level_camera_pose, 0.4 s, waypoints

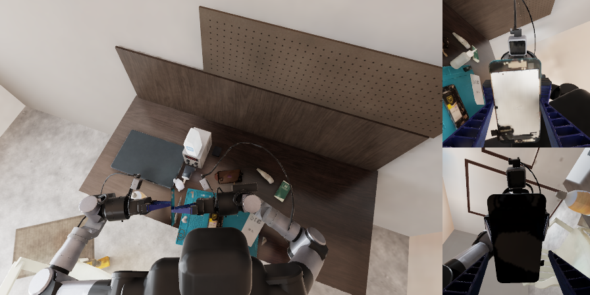R -161 982 200, -100 0 -3, -1 94 33, 83. L -184 975 218, 99 -4 15, 1 -94 -34, 65. Camera 1216, 1 91 42, 100 -1 0
R460746300400500497499594533083 L454744305599496515501406466065

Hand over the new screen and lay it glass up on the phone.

R459745300400500497499594533066 L454744305599496514501406466059
